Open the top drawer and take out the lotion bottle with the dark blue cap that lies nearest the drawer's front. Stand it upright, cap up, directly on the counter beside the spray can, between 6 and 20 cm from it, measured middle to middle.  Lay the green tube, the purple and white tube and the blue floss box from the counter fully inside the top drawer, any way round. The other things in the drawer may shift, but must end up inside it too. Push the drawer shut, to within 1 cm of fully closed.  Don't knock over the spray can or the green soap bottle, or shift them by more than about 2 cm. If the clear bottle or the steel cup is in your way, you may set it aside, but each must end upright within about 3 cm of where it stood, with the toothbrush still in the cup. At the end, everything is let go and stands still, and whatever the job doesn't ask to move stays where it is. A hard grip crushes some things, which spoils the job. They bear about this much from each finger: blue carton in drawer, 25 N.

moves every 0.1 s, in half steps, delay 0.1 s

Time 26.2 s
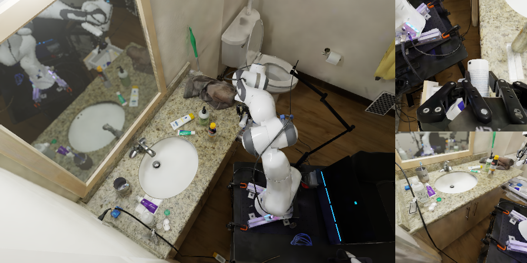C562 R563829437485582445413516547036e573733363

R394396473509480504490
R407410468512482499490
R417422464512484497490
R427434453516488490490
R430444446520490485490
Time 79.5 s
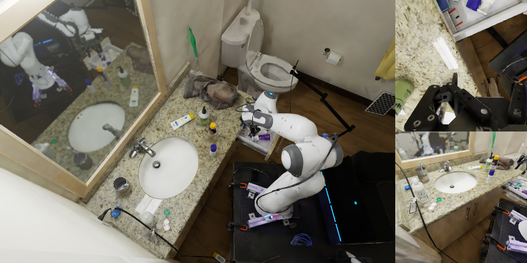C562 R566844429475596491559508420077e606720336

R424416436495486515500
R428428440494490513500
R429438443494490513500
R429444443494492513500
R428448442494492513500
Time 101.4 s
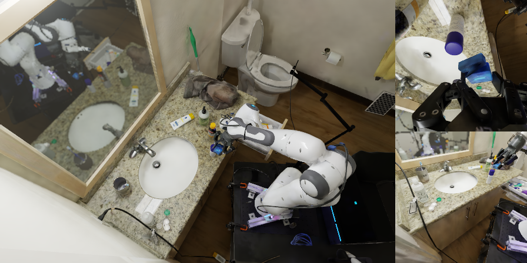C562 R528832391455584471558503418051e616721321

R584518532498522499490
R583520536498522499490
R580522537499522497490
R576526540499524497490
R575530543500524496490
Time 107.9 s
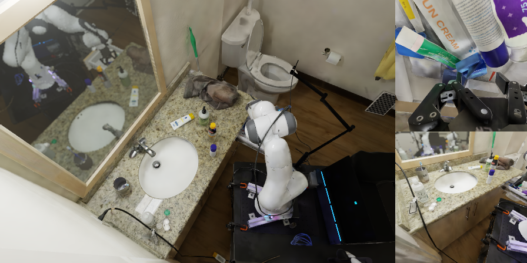C562 R584896457463592513471501404064e578745382

hold
hold
hold
R500478496
R500456496
R503418488499508502500
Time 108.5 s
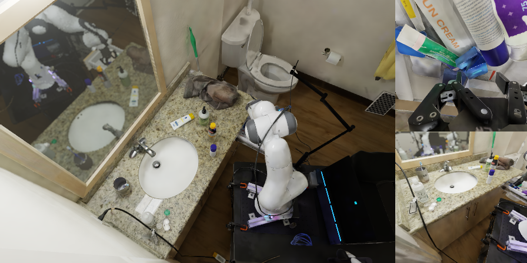C562 R583895457463592513471502404064e579743380

R508384482497516503500
R513374466495530506500
R515374454493542510500
R516386441492548512500
R519398436491552514500
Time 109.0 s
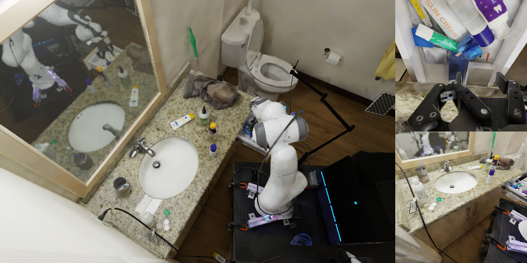C562 R586875455462591518454498411064e586732367

R519406436490554513500
R521412441490554513500
R524418449487554509500
R525424456487554509500
R531434466484554506500
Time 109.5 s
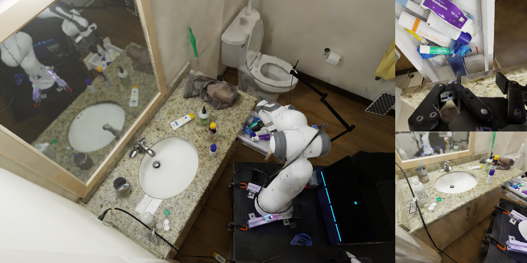C562 R592861446464590524427489432064e599723349

R534442474483554503500
R543456483480554500500
R552466489479554497500
R558480498476554495500
R561490502472552494500
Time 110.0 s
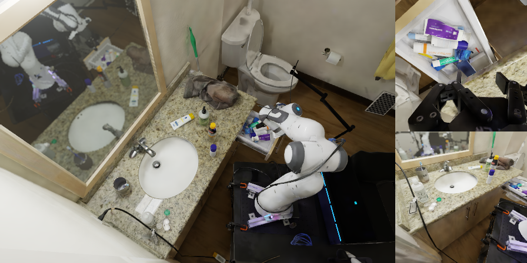C562 R599852443472593524409483461064e607721337

R560502508468550494500
R559508514464548492500
R561516526461548493500
R563526531460548492500
R562538538458548491500
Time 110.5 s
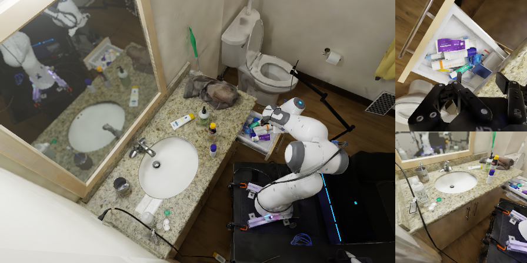C562 R607851444478596515402479493064e607721339

R563546540456548491500
R561552544453546492500
R562554546455546492500
R550544541466534493500
R546544539469532495500
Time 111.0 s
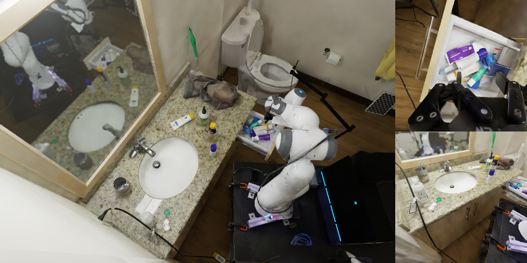C562 R615856449481598499404482523064e601724353

R539540536471530495500
R536536532472528498500
R532532530475524497500
R529530527478520496500
R524528524479518497500
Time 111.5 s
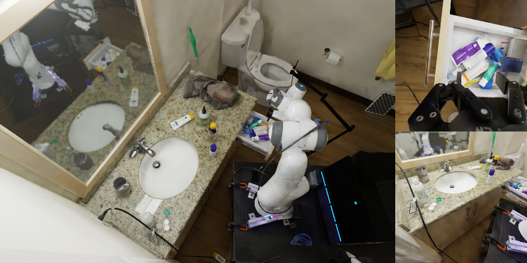C562 R619860452480598491409485539064e598729365

R523526522481518498500
R521526521481518498500
R523526522481518498500
R520524518484514497500
R517520517486510496500
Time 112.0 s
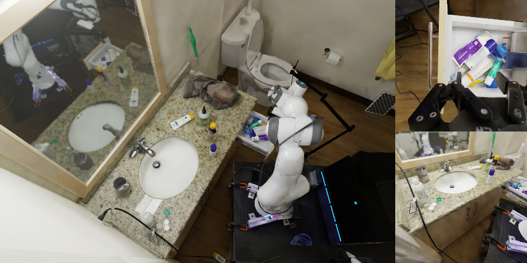C562 R621863455479597486413488548064e597732370

R512518512488506497500
R509514509490504498500
R510512507492504498500
R508512506492504498500
R508512506493504497500
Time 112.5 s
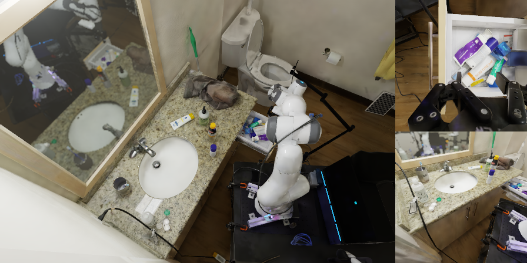C562 R621864455479596484414489549064e596734373

R508510506495502497500
R505506504
hold
hold
R497496497
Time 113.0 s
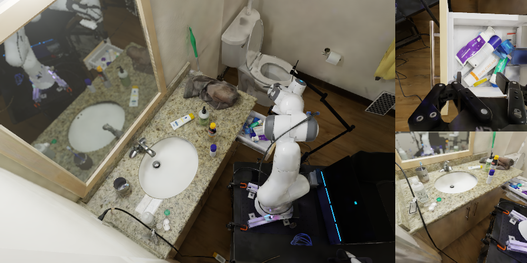C562 R623865456480596481414492550064e595736376

R497496497
R497496497
R495496496
R495496496
R495496496
R495496496
R495496496
R497496497
R498496495
R498498495
R498500495
R500500496
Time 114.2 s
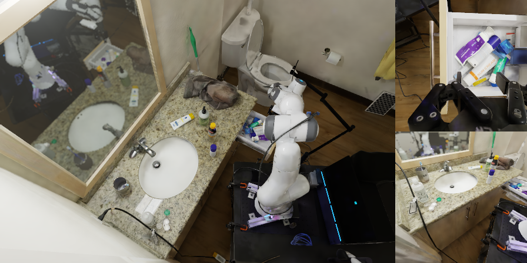C562 R622865456480596482414491550064e595736376

hold
hold
hold
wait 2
R519502491500500500460
R538502480500500500460
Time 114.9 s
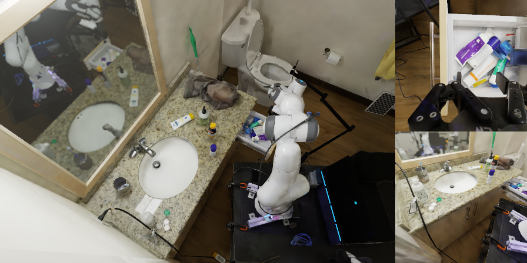C562 R623865456479596482414491551061e596736375

R563506468500500500460
R579508457502498501460
R587510454502498501460
R591514452503496499468
R590520453503496499478
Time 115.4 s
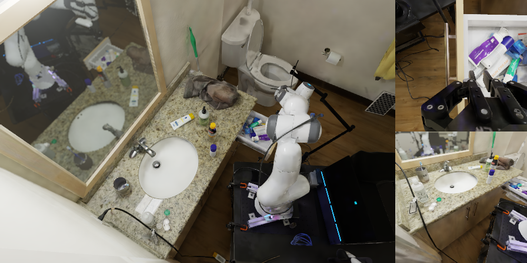C562 R635866448478596481415491552011e599735375

R586524456503494499488
R586530458503494497500
R587538459503494497500
R577556467502496496500
R567574474
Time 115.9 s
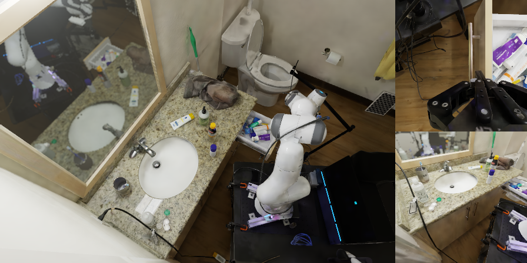C562 R649870439477596482415490552000e603736376

R544592492
R523604506500496496500
R512606512500494496500
R510602516502494496500
R505598522
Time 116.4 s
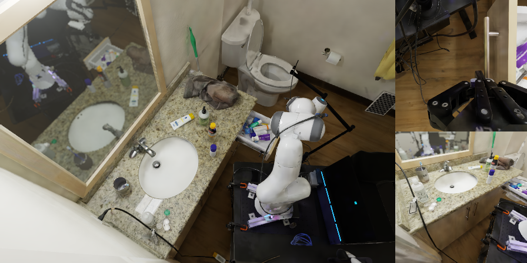C562 R651884436478596482415491552000e604741382

R500596529504496502500
R477574545505496504500
R458552558507496508500
R445534567509496509500
R433526573513498515500
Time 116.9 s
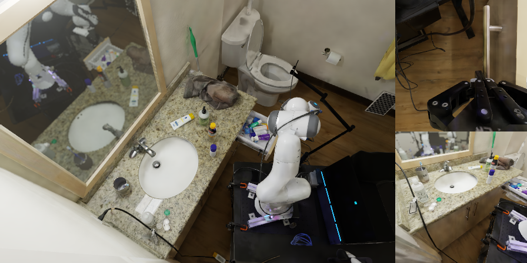C562 R645893439476595483415488551000e604747387

R420526578515498520500
R416526578516498523500
R414524577517498525500
R413524574518496528500
R414524572519496531500
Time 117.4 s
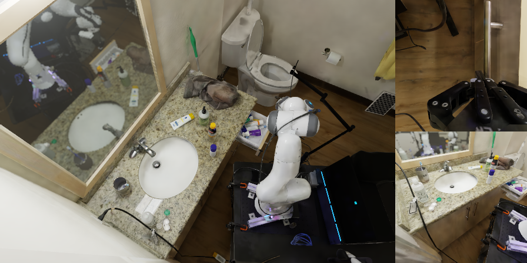C562 R630894450465593492418473550000e604748388

R414524572520496533500
R414524572519498535500
R414524572520498538500
R413524574519498535500
R410524575519496535500
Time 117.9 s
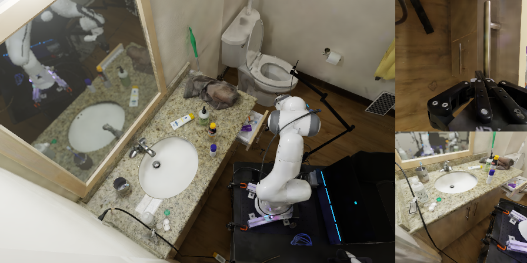C562 R614895459448585502425453546000e606750390

R413524574520496533500
R417524570517498530500
R426524565516498527500
R432522561513498524500
R436520558511498523500
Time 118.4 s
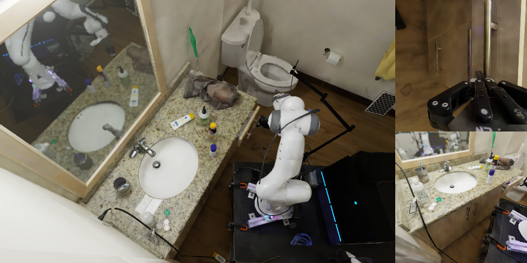C562 R600896468436576509432438540000e608754393

R436520556510498520500
R436518556510498520500
R437518555509500518500
R440516554508500515500
R451516548508500512500
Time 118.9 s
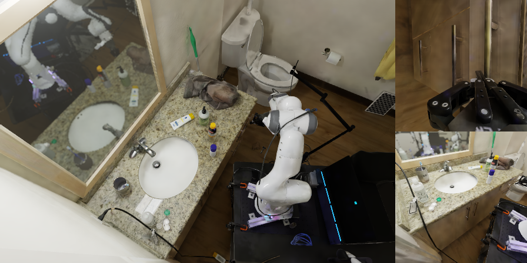C562 R589896474430571511437432538000e607758395

R461516541506498511500
R476516533505500509500
R479514530505500509500
R478512529505500509500
R478510527505500509500
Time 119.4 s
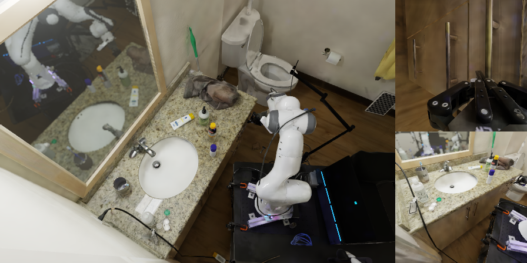C562 R587897475429570512438431537000e607760397

R478510527505500509500
R478510527505500509500
R498504519505500509500
R517494506504498506500
R547476489
R573462472
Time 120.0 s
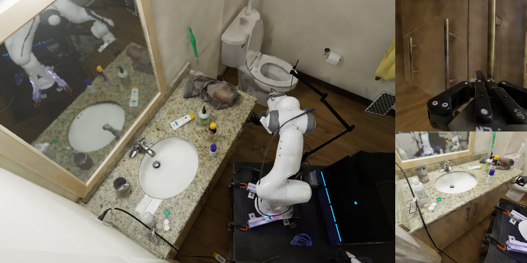C562 R587898477427567513440428535000e609761397

R591442456500500500540
R601426439499500497540
R596404426497498497540
R584386413495498496540
R557410420495498496540
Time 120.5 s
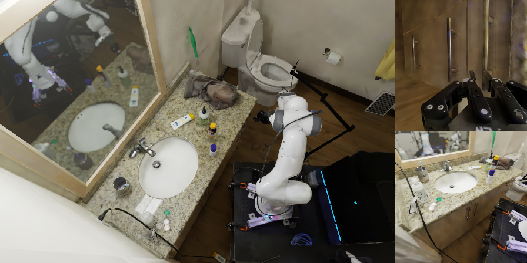C562 R601887476425565515442426534031e613757394

R535440430494500493540
R518472438494500495540
R511494443492498494538
R514502447492498494529
R516502452492498494519
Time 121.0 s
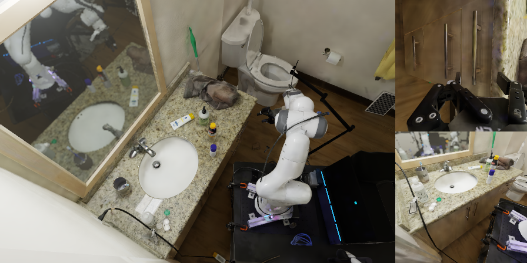C562 R603880472425565515442425533077e614750388

R516498461494500495510
R513496473495502496500
R508496484
R501498494
hold
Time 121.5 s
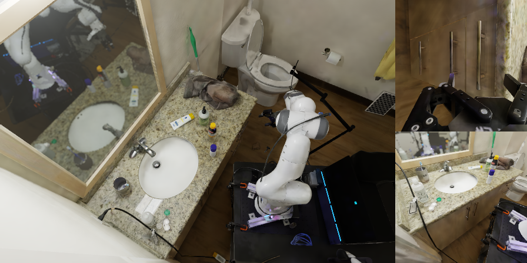C562 R605879466426566513441427535087e614747387

R500506504
R502508505
R502506505
R503506503
R503506503
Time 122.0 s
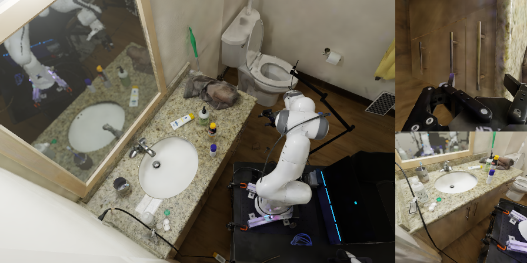C562 R605879466427567513440428535087e613747386

R503504503
R503504503
R501504503
R501504503
R501504503
R501504503
R500504504
R500502504
R500502504
R502500505
R500500504
R500500504
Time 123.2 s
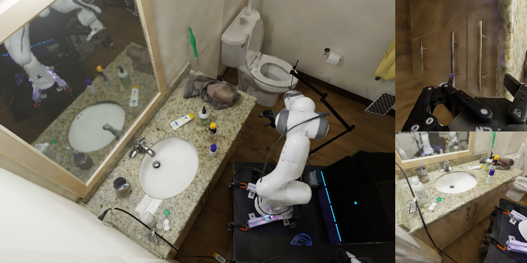C562 R605879467427567513440428536087e613747387

hold
hold
hold
hold
hold
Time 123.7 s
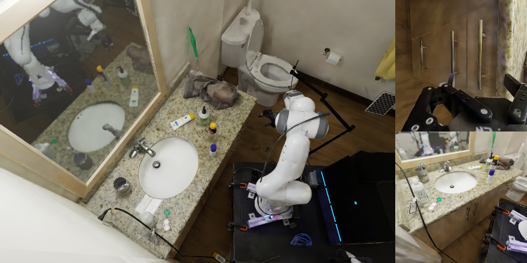C562 R605880467427567513440428535087e613748387

done
